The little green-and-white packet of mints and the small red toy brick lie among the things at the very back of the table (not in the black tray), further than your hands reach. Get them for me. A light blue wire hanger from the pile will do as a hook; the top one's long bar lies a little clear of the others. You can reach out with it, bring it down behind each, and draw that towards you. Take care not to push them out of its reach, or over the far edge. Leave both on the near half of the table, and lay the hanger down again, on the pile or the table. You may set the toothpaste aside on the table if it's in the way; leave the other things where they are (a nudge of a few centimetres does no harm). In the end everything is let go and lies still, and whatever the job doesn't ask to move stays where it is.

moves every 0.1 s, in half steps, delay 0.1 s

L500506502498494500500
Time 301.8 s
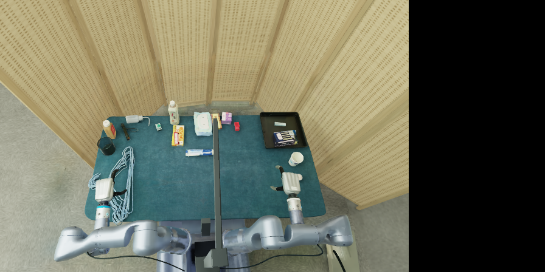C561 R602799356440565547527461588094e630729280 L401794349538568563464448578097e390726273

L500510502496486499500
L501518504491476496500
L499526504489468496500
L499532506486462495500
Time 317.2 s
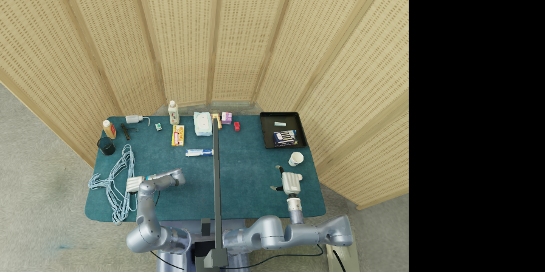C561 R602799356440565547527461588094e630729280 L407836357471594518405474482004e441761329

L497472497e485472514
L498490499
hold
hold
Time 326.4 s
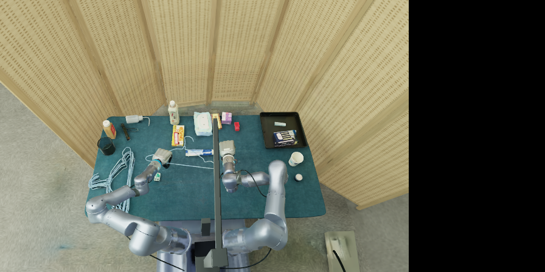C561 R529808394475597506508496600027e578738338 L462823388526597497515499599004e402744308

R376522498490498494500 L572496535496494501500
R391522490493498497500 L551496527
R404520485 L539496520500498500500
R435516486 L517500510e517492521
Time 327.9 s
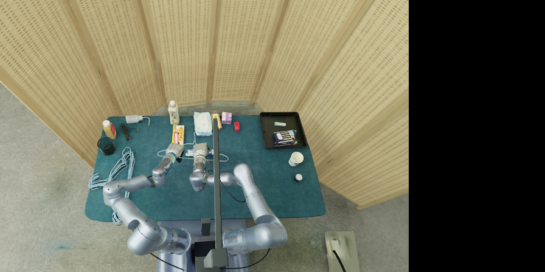C561 R501817392477597501507500600026e548744336 L475823394526597496512501599004e411745321

R492530500
R492528500
R494518499
R498506500e494494499
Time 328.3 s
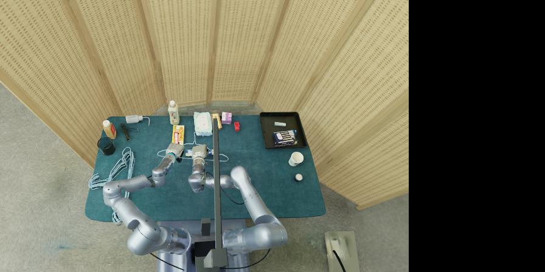C561 R499823392477597501507500600026e546746335 L475823394526597496512501599004e411745321

Re497490503
hold
hold
R498500499498500500476
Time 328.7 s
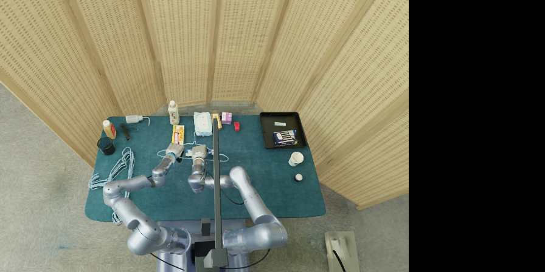C561 R500822392477597501507500600026e546746335 L475823394526597496512501599004e411745321

R498500500498500500476
hold
hold
hold
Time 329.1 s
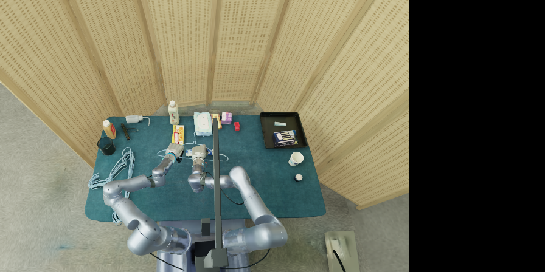C561 R499823392477597500507501600004e546746335 L475823394526597496512501599004e411745321

R504500501
R506500501
R506500501
R504500501
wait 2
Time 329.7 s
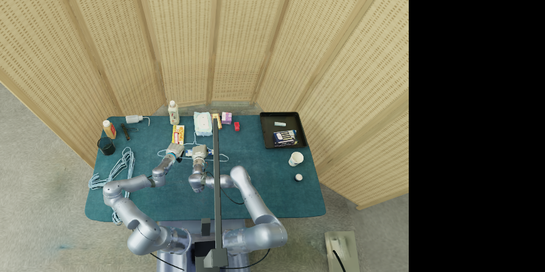C561 R500823392477597500506501600003e547746335 L475823394526597496512501599004e411744321

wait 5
L498498500498500500540
L498498500498500500540
L496482501500500500540
R495500497 L494468501500500500540
R512498499 L481452498500500500540
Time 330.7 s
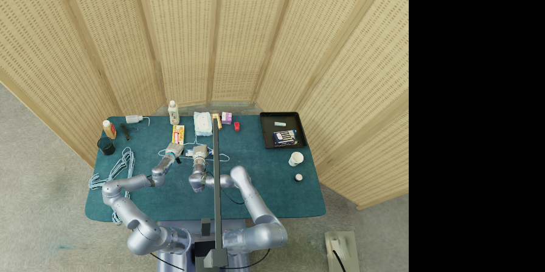C561 R501822392478597501507501600003e548745336 L473820394525597496512501599060e410741321

R529494501 L473444490500500498531
R561488508e556478520 L453454476500500498517
R581484512e575472522 L440466463500500500507
R605484517 L422470448
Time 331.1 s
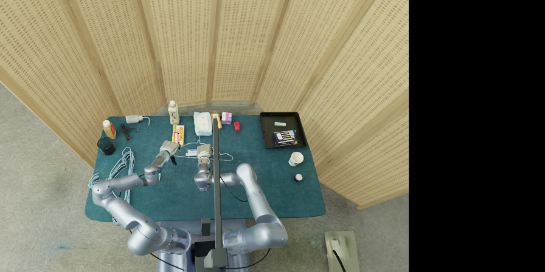C561 R511821393477597500507501600003e558742338 L465811389526597496512501599088e403731314

R609484518 L413468442
R608486524 L405468438
R607488528500498500500 L407466437e467424403
R605494537 L409466437e479424402
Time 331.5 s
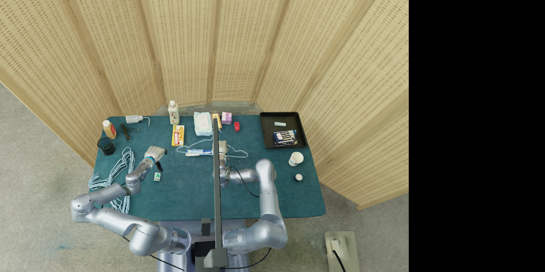C561 R533818398477597501507501600003e577737339 L446804377527596496511501599089e394720296

R602498542 L407468437
R596504552 L421470442
R594508560 L431472450
R584518571 L451480464
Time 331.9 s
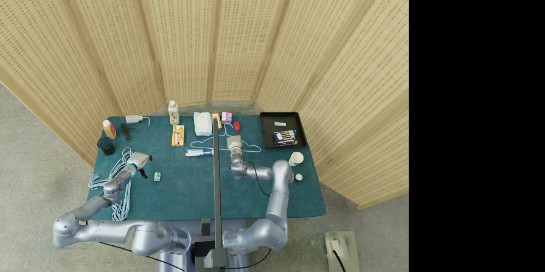C561 R555819411477597501506501600003e590734336 L428798365526597496511501599089e392708278

R575524577 L464486476
R557528577500498500500 L485492487
R542532572 L495496495
R520528553 L502496500
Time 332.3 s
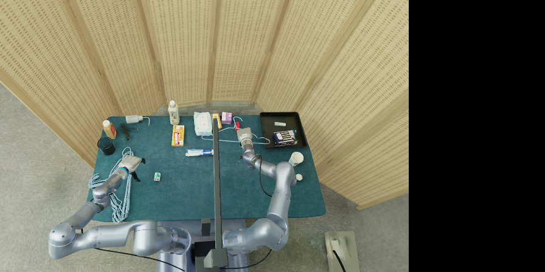C561 R567823425478598501506500600003e591737335 L424796362526597496511501599089e393706273

R508522535
R498512517
R495506503
R494502499
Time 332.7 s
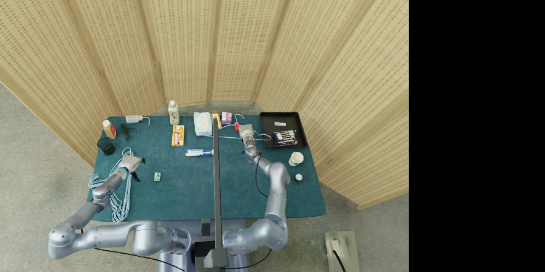C561 R568826429478598501506501600003e587740336 L424796362526597496512501599089e393706273

R496502499
R496502499
R496502499
R498502499
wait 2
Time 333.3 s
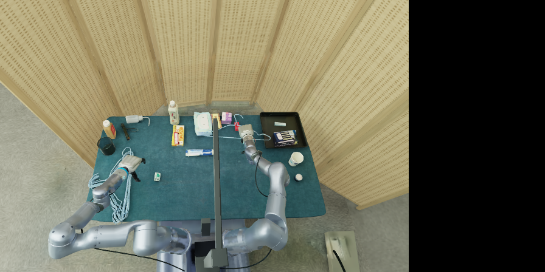C561 R568826429478597501506501600003e587741336 L424796362526597496512501599089e393705273

hold
R499516496
R498530492
R498542492
R499544496
R500542498
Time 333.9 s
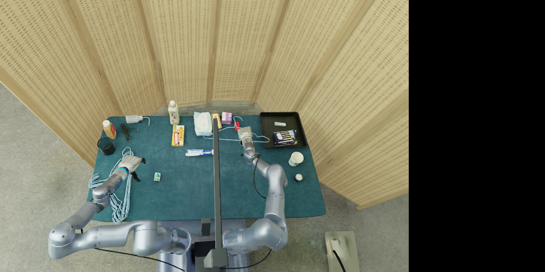C561 R568833428478597500505501600003e585746335 L424796362526597496512501599089e393705273

R500538500
R499518486
R493504469496500501500
R493494461496502501500
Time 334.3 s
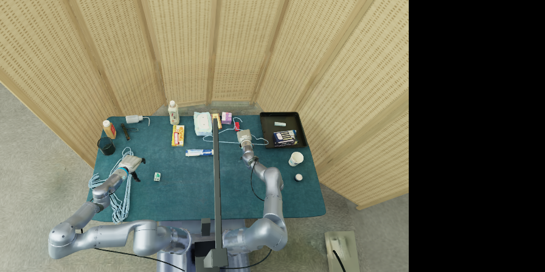C561 R566838424477597499505502600003e586749334 L424796362526597496512501599089e393705273

R497490460496504499500
R490488447496506499500
R481486437496506501500
R476492421
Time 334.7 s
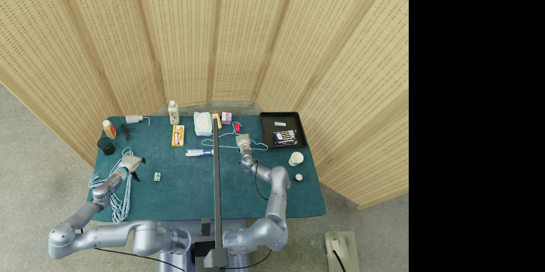C561 R563836414477597497508505600003e591746333 L424796362526597496512501599089e393705273

R478492415498498500500
R478494407498492499500
R482494404500490498500
R481498400500490500500
